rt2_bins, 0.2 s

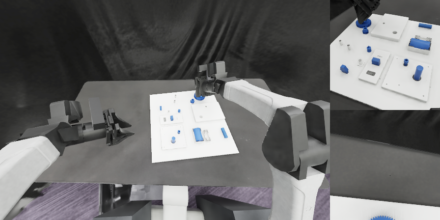R 587 -167 32, 70 11 -71, 14 -99 -1, 46. L 344 182 130, 37 -82 -43, -91 -41 0, 35. Camera 157 37 547, 54 1 -84, -4 -100 -4

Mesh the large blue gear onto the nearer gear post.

0 129 128 129 129 127 129 97 128 128 128 128 128 128 135
